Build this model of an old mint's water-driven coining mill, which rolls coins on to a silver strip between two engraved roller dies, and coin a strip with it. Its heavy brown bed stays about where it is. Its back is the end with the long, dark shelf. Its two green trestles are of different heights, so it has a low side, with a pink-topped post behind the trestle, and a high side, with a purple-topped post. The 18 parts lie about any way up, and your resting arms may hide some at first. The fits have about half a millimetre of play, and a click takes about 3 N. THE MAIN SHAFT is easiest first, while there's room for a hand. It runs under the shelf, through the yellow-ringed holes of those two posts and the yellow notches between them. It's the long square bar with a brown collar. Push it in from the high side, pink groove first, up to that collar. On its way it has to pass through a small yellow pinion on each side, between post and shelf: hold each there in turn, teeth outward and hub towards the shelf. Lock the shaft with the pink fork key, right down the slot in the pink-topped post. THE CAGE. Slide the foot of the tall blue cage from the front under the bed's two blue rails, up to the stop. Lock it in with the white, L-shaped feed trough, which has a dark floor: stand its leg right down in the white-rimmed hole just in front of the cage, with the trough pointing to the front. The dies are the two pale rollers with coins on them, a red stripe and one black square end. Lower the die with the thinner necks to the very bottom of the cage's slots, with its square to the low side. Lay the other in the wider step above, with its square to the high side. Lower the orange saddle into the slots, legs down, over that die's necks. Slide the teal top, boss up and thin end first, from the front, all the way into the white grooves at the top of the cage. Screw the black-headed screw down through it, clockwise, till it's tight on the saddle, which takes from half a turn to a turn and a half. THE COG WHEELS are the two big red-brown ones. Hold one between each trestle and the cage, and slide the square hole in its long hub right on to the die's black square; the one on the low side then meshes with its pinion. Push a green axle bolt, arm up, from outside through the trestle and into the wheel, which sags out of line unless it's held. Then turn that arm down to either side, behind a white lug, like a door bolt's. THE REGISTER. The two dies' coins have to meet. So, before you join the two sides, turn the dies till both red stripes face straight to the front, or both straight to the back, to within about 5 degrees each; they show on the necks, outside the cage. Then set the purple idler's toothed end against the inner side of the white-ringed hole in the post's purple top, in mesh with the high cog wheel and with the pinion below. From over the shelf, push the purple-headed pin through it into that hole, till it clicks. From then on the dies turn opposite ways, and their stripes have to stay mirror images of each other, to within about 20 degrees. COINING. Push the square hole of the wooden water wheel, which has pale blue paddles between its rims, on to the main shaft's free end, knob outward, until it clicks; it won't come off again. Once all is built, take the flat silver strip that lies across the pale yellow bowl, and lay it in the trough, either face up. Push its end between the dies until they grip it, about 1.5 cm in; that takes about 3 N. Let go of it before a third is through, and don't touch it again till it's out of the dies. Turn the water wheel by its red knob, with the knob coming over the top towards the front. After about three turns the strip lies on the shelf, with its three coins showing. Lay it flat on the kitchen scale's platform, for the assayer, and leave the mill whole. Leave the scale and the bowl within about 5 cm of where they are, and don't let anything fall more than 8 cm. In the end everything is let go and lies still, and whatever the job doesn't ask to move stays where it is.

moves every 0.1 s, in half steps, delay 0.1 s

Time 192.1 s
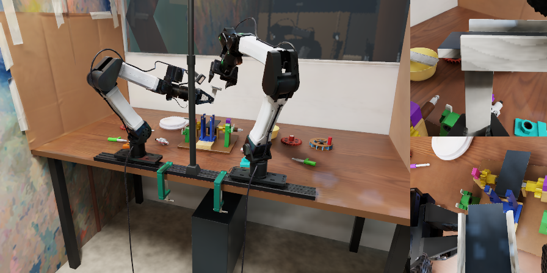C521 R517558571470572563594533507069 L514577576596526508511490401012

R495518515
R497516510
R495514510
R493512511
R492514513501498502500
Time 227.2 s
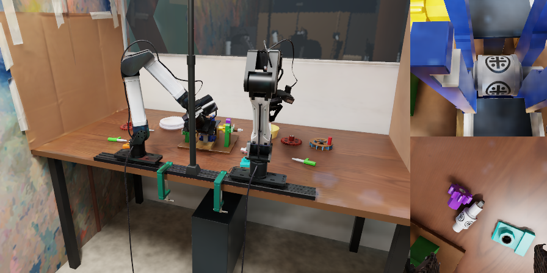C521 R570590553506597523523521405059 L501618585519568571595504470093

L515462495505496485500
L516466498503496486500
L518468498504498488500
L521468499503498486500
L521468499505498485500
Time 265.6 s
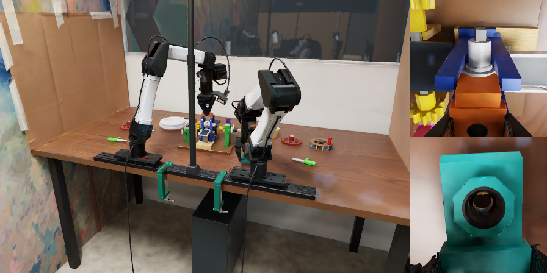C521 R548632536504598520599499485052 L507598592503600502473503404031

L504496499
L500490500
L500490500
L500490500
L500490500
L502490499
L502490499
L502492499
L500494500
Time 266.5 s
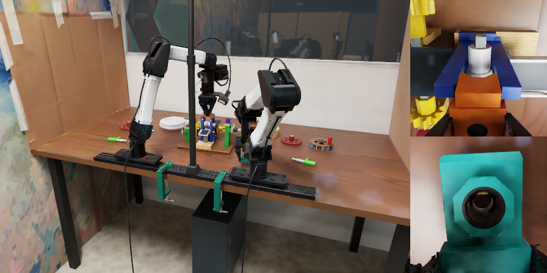C521 R548632536504598520599499485052 L508599592502600502473503404031

L500494500
L499494498
L500494500
L500494500
L500494500
L500496500
L500494500
L500496500
L500496500
L500500500498500501490
L500506500
L503510501499500503490
L498516501
L495516504498500507490
L494516502498500507490
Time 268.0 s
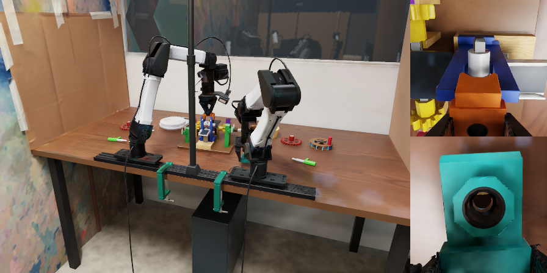C521 R548632536504598520599499485052 L509598591504600501473502404031

L495516504498500507490
L496516506500500506490
L496518506500500506490
L495518504500500506490
L495518504498500507490
L494516502499500509490
L495516504500500506490
L495514504
L494514502
L494514500498500507490
L494514500498500507490
L496512501
L496512501
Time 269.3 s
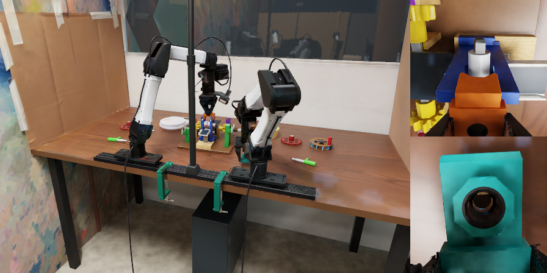C521 R548632536504598520599499485052 L509599592504600501473502404031

L496512501
L496512501
L496512501
L496512501
L493512505500498500490
L491510505499498496490
L490510502496500495490
L490510502495500493490
L492510501495500491490
L494508500495502491490
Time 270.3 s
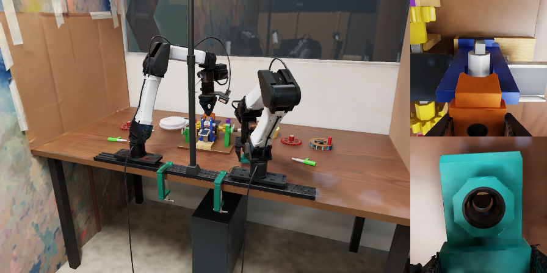C521 R548632536504598520599499485052 L509599592506600500473501404031

L496508499497502491490
L496508499497502492490
L494508500498502494490
L494508500498502494490
L494508500498502494490
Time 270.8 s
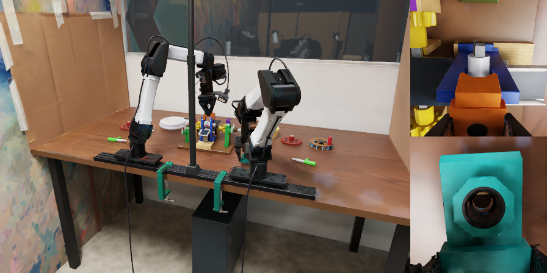C521 R548632536504598520599499485052 L509599592510599498473501404031

L494506500
L489506500499500496490
L485506501
L484506502
L482508502
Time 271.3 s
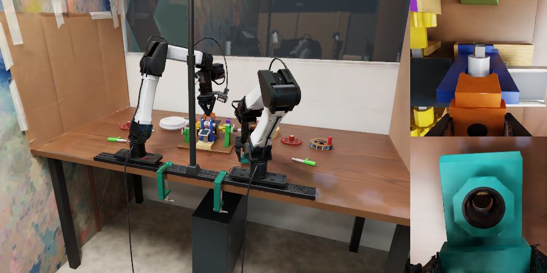C521 R548632536504598520599499485052 L509599592512599497473501404031

L482508502
L482508502
L482508502
L482508502
L482508502
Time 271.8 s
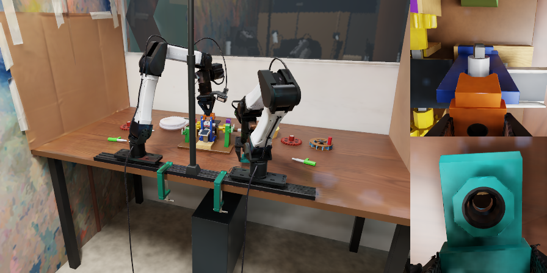C521 R548632536504598520599499485052 L509599592514599497473501404031

L484506502
L487510500500502506490
L490512497501504508490
L490512497502502510490
L491512499502502512490
L494514500502502512490
L494514502503502514490
L492514503504502516490
L492516503506502517490
L491516503506500517490
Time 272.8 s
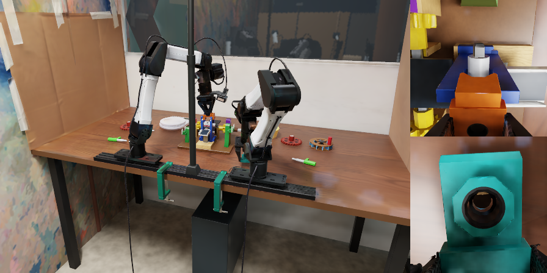C521 R548632536504598520599499485052 L509599592514599497473501404031

L489518504504500518490
L489518504504500516490
L491518503503500514490
L491518503503498514490
L489518504503500514490
L489518504503500514490
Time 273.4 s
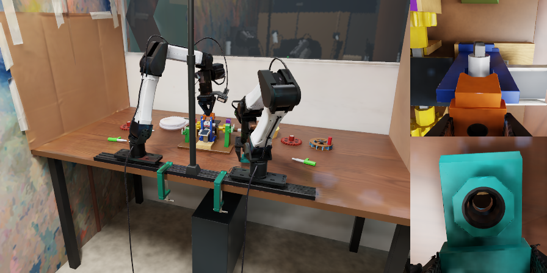C521 R548632536504598520599499485052 L509599592512599498472502404031

L491518503503500514490
L491518503503500514490
L489518504501500515490
L491518503500500513490
L491518503502500512490
L490518502502500512490
L490518502502500512490
L490518502502500512490
L487514505501498508490
L486510507499498504490
L487506505498498501490
L486504503497498499490
